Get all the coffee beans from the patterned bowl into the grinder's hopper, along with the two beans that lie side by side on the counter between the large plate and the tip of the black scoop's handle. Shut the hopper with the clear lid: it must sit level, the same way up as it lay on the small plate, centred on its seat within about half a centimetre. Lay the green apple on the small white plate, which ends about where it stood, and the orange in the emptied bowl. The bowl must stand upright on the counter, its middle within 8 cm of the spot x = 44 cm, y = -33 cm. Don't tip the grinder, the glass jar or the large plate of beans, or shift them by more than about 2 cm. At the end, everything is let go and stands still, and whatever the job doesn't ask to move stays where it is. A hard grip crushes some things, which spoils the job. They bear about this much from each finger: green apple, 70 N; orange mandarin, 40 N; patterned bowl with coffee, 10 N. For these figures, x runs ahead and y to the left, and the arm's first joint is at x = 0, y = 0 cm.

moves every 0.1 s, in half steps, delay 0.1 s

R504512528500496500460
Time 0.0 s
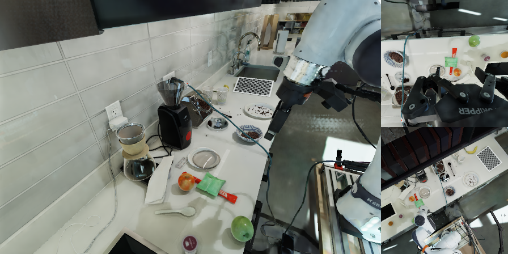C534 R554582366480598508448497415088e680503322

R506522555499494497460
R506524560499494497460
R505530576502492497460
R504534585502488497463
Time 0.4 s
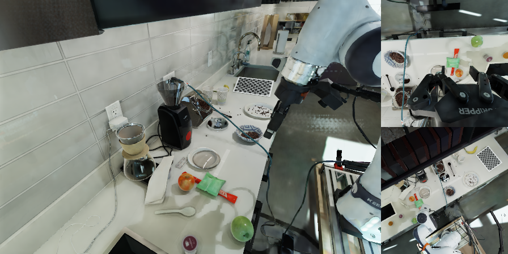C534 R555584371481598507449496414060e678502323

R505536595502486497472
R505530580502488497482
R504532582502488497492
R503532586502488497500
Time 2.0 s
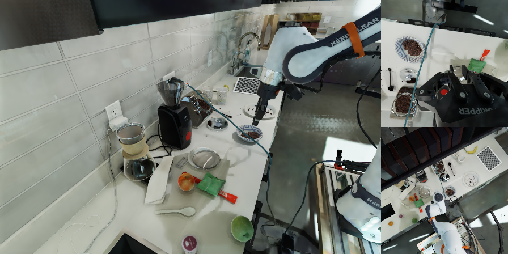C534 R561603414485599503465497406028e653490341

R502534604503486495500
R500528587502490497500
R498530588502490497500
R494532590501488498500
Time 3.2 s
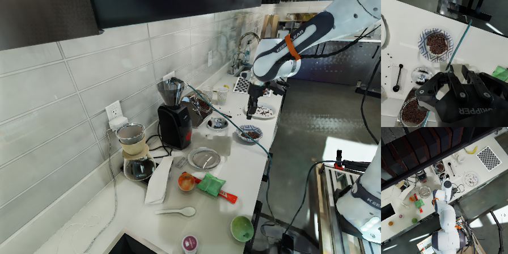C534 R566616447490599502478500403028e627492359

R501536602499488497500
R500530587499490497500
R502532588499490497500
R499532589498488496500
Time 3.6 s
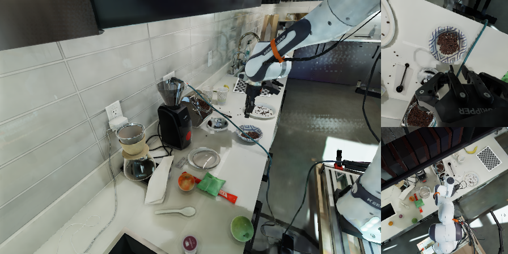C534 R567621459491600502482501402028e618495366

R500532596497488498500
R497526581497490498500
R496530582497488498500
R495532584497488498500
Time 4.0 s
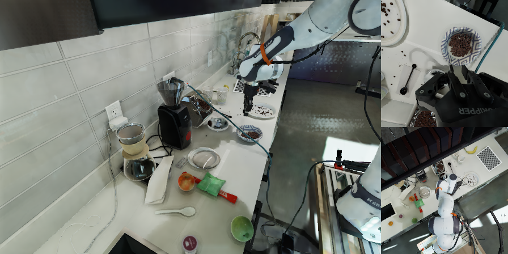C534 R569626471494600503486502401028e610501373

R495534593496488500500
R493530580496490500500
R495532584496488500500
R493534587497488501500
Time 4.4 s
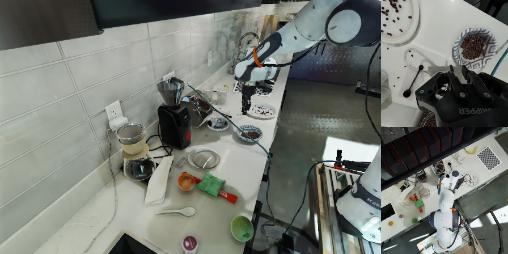C534 R571631483496600502491502400028e605508382

R493534595497488501500
R493528580497490501500
R494530583497488501500
R493532587497488501500
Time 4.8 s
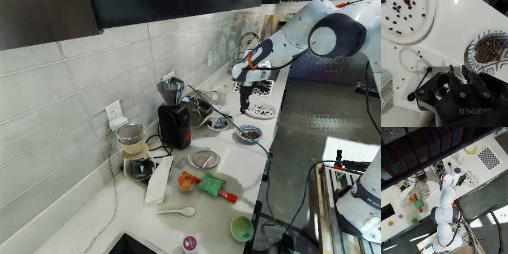C534 R572636494498600502495502400028e602516390

R493534595496488502500
R494528583496490502500
R495534584496488502500
R492536582497488501500
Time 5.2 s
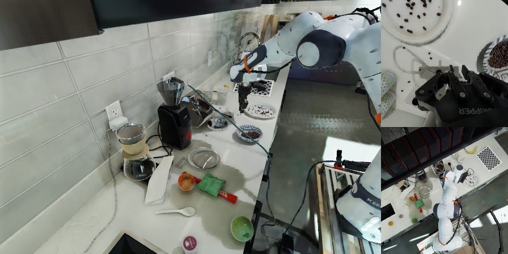C534 R574640505499600501500501400028e601525399

R490536581497488501500
R490532574497490501500
R491526560497492501500
R492520551499492502500
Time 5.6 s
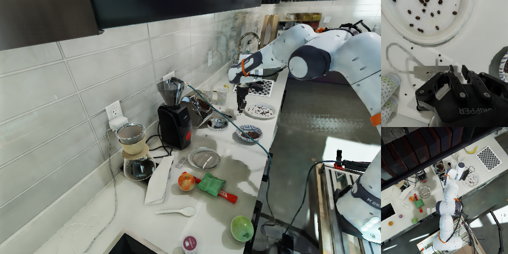C534 R574646514501600500503500400028e602536405

R492516544499492502500
R491512537498492503500
R492508532498494503500
R494508529498494503500
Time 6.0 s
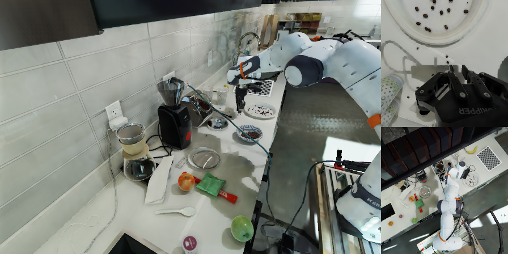C534 R574649519501600500505500400028e602543409

R495506527499494502500
R494506525499494502500
R494506525497494501500
R496504518
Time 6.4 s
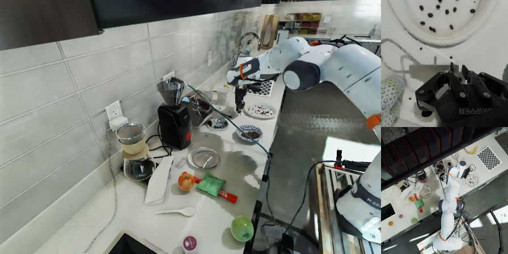C534 R574651522501600500506500400028e603547411

R495500516
R495498511
R495494509
R496494507
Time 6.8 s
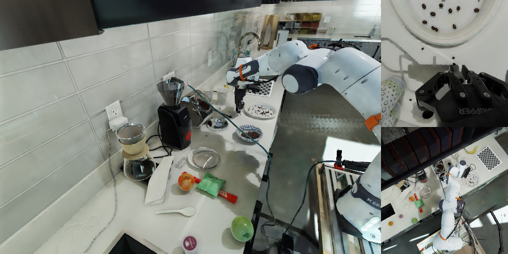C534 R574652524501600500507500400028e603550413

R497494505
R500494504
R501498503
hold
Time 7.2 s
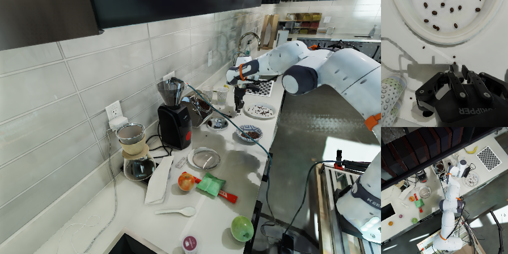C534 R574651524500600499508499400028e604551413

hold
hold
hold
hold
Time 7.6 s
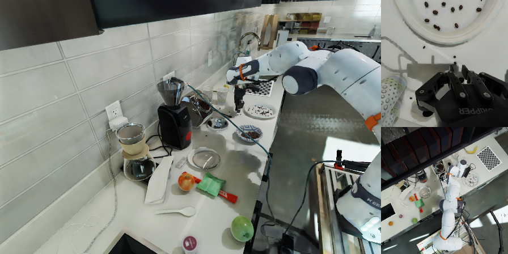C534 R574651524500600499508499400028e604552413

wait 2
R503512499
R504522500
R506530501
R505532503
R503528507
R501524510
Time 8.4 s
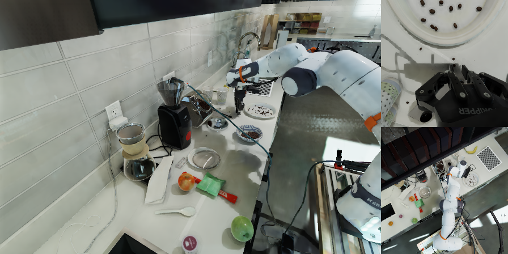C534 R574654523501600498508498400028e604553414

R500520512
R499520513506500501500
R499520513506500501500
R497516512506500501500
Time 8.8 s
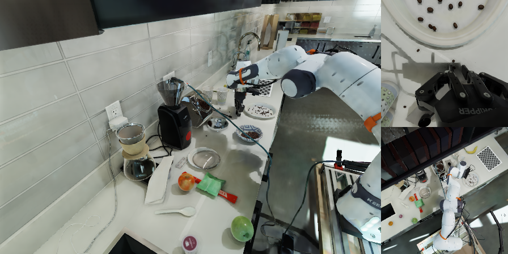C534 R575657523501600497508497400028e604555414

R497512512505500503500
R497510512
R497510512
R497510512506500501472
R498510511506500501472
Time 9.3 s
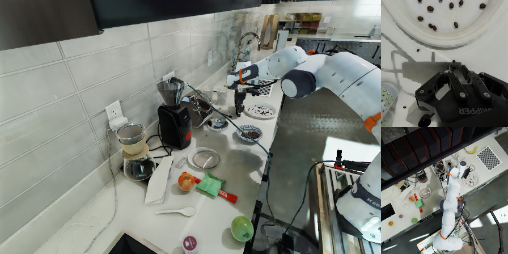C534 R575658523501600498508497400027e604555414

R499510509504500500474
R500510500502500501485
R503510499500500500492
R501510498500500500492
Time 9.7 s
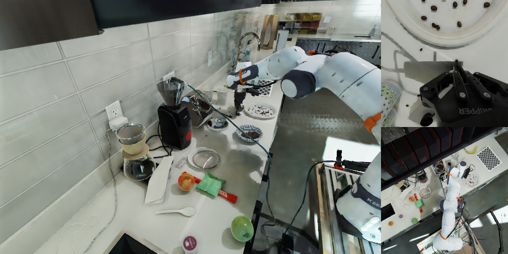C534 R574658525500600500509500400008e604555414

R501510498500500500492
R501510498
R501510498
R501510498
R501510498
R501510498
R501510498
R501510498
R501510498
R501510498
R501510498
R501510498
R501510498
R504480490500504500492
R503452483500508500492
R504438455500516500492
R503426427498524499492
R503420403497530498492
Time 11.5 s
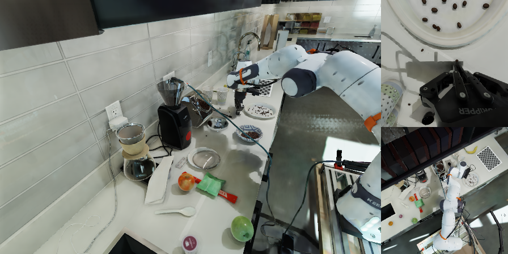C534 R575656524499600501506501400008e604552413

R506428384497534498492
R511440371497536498492
R518452363496536500492
R521460386496530500492
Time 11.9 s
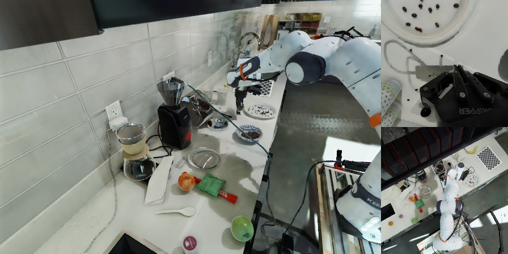C534 R573650514500600501494501400008e601538407

R521462386497530501492
R521460386499532502492
R519460378499536502492
R515462396499530502492
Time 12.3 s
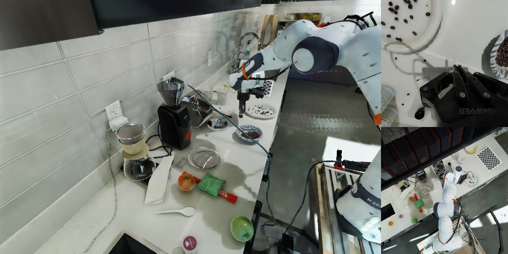C534 R574649501501600500483501401008e600527399

R515460392499530502492
R514460389498532503492
R517460381498536503492
R514462401498530503492
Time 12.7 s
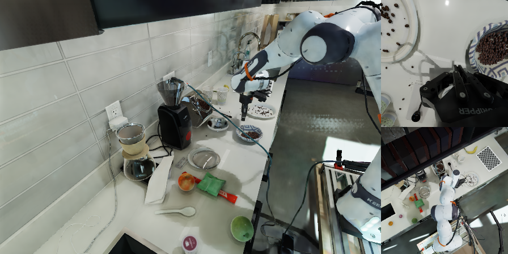C534 R574647489501600500472501404008e600519392

R515470399498530503492
R515478403499528502492
R516486404499528502492
R514486412499526502492
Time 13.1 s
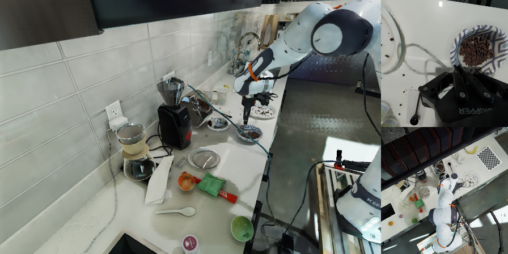C534 R575646478501600500462500408008e601513385

R513484428499522502492
R512486442501518503492
R513490452501516503492
R512492458499514502492
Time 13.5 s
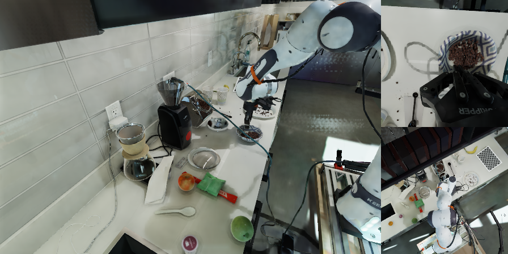C534 R575648470501600500456501410008e601510382

R511494460498514503492
R508492465498514503492
R505492465500514504492
R502492466500514504492
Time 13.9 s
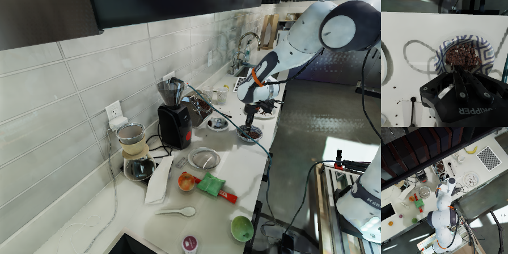C534 R576650467502600500455501411008e601509381

R499490467500514504492
R500486469499512506492
R500484474499512506492
R498480477499512506514
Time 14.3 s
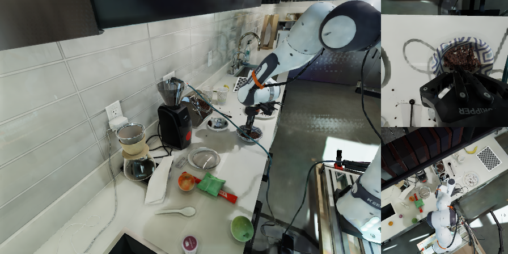C534 R577652466503600501454502411008e601509381

R498480477499512506512
R496480479499510506512
R498480477499510506500
R498482480497508505500
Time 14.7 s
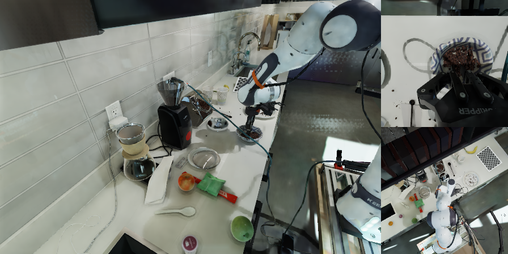C534 R576651465502600500453501412020e601509380

R501484487498506503500
R504490493
R504496498
hold
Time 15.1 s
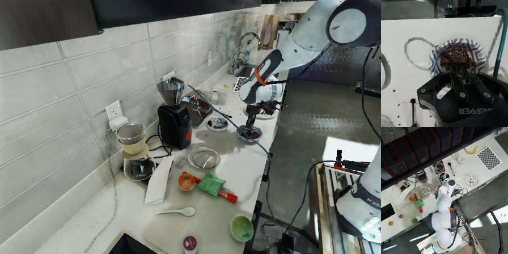C534 R576649463499600500450500414020e603507378

R500504500
R500506500
R499504502
R501504503
R501504503
R501504503
R500504504
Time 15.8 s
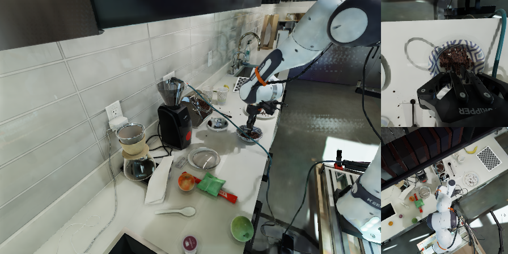C534 R576649462500600500450499414020e603507378

R500504504
R499504506
R499502506
R499502506
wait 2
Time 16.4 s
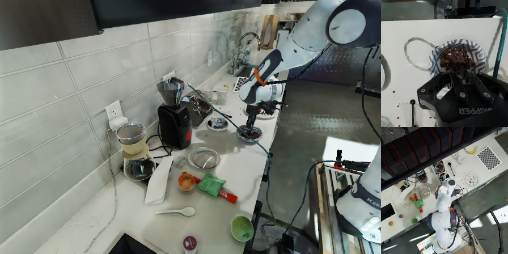C534 R576649463500600499450499414020e603507378

hold
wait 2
R501476517500512500500
R502454534500522500500
R504452561500530500508
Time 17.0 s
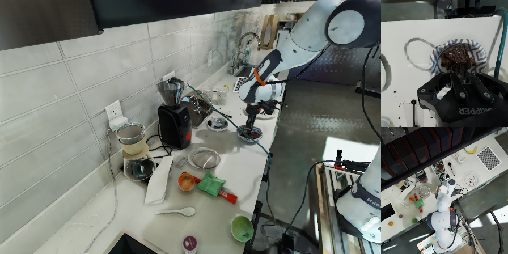C534 R576648464500600499447499415020e603507379

R503460579500530500508
R503472586501530498506
R505492595501530498500
R506506600499530497500
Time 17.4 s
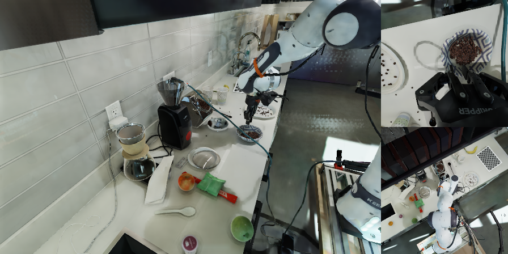C534 R577641475499600500435499424028e603509381

R506516605499528497500
R503516579499520497500
R502516581501520498500
R500514584500524500500
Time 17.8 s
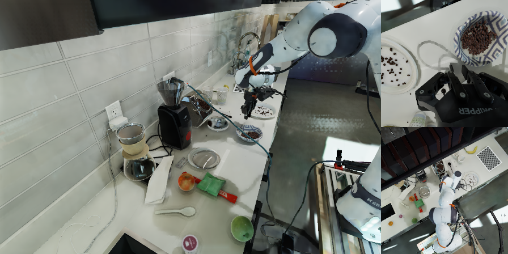C534 R578641487500600500427500432028e600515388

R500510596500526500500
R501508578500520500500
R501510583500520500500
R500512587499524502500
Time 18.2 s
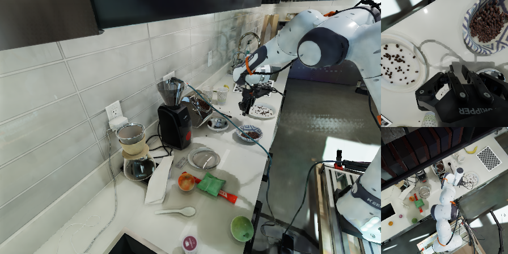C534 R579642498500600500420500440028e599522394

R500512599499526502500
R501512578499520502500
R502524581500518500500
R500530577500516500500
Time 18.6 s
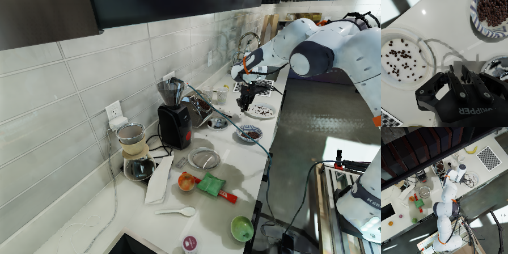C534 R579642509500600500414500448028e599530401

R498532576499516502500
R499532570499514502500
R501526559501512503500
R501524552501510503500
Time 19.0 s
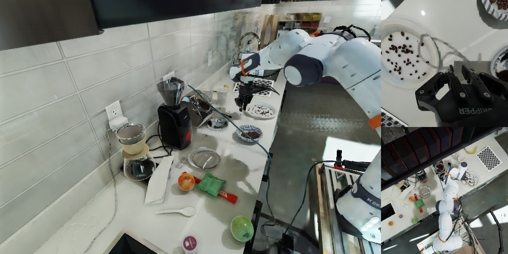C534 R579646518501600499411501454028e600540407

R499520544501508503500
R500516538501506503500
R501514533501506503500
R502514532501506503500
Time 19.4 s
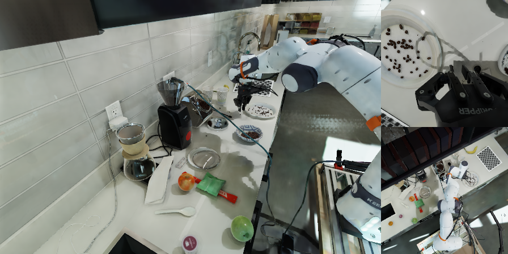C534 R579649523501600499411501455028e601547410

R503512530501506503500
R503512530501506503500
R505510526501506503500
R506508520501506503500
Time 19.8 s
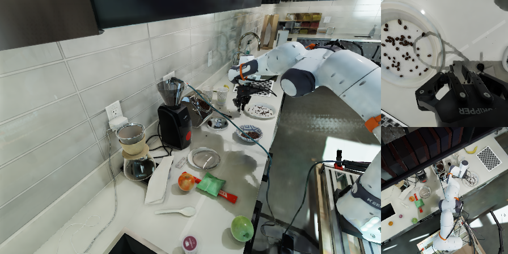C534 R579650525501600499410501456028e602551412

R507504516501506503500
R506500513501506503500
R505498510500506504500
R506498509500506504500
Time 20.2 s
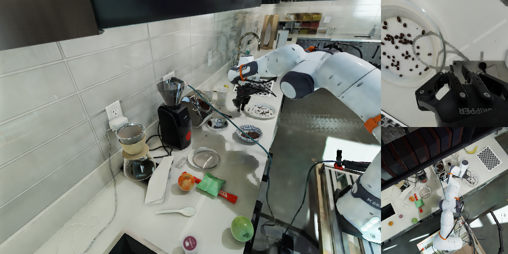C534 R579651526501600499410501456028e603554413

R506500509
R506500506
hold
hold
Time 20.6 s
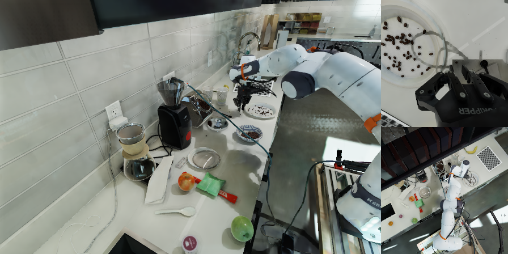C534 R580651528500600499409499458028e605554414

R497502498
hold
hold
hold
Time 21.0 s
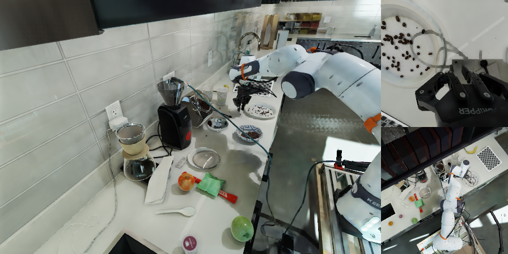C534 R579651528499600499409499459028e605555414

hold
R501512494
R500520488
R502528485
R501530487
R500528493
R501524498
